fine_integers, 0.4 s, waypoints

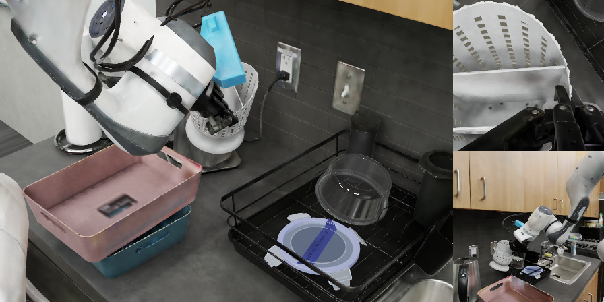R 531 109 252, 69 -5 -72, -49 -76 -42, 5. Camera -141 -479 755, 63 56 -54, 66 -75 0
53113,10929,25166,-25557,9681,-10464,507

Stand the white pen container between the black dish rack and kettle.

58821,9598,20462,-28111,5742,-10585,2
